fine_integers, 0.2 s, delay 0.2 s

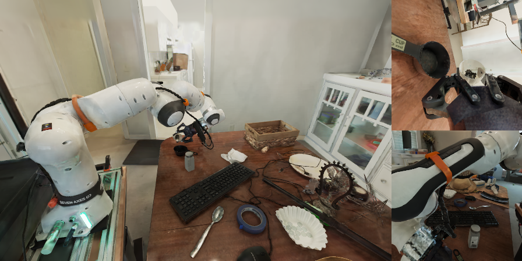R 406 410 96, -89 15 -43, -37 29 88, 49. Camera 238 -499 609, 28 85 -45, 95 -32 -1
40550,40980,9641,11898,-17880,-9353,4912

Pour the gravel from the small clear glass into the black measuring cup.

40189,40636,8833,15588,-16018,-11386,945
